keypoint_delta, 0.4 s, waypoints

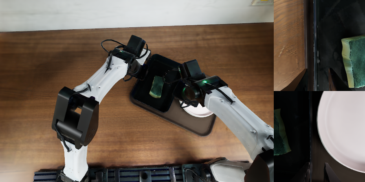R 186 689 244, -2 97 26, 89 13 -45, 18. L 15 708 359, 29 92 25, 89 -16 -43, 26. Camera 790, 0 93 36, 100 0 0

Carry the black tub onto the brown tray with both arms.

R562469481487497505498500508 L455448463508494509500495515
